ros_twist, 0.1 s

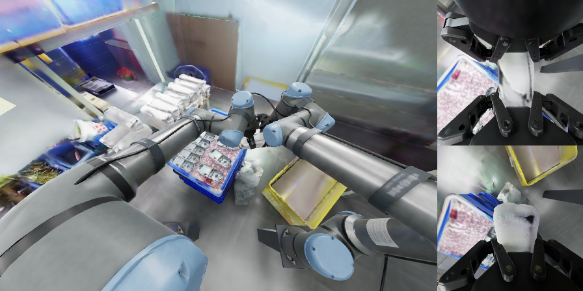R 475 -170 790, -3 17 -99, -99 -17 0, 63. L 465 -107 791, 6 -29 -96, -98 -18 -1, 61. Camera 86 43 1364, 53 4 -85, 2 -100 -3

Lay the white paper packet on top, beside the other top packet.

right_twist: {linear: {x: 0.000, y: 0.000, z: 0.000}, angular: {x: 0.00, y: 0.00, z: 0.00}}
right_gripper: {position: 0.023}
left_twist: {linear: {x: 0.000, y: 0.000, z: 0.000}, angular: {x: 0.00, y: 0.00, z: 0.00}}
left_gripper: {position: 0.022}
